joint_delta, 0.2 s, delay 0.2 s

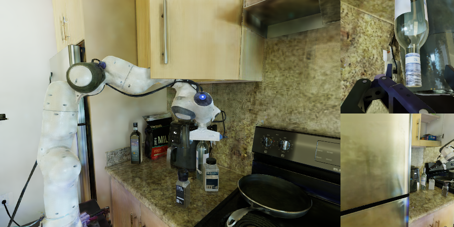R joints 8 8 -32 -111 65 125 -100, 671 -129 294, 59 49 -64, -63 78 1, 75. Camera -38 -734 546, 61 78 -14, 78 -62 -1

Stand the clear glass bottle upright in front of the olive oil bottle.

R511556531538535536502493
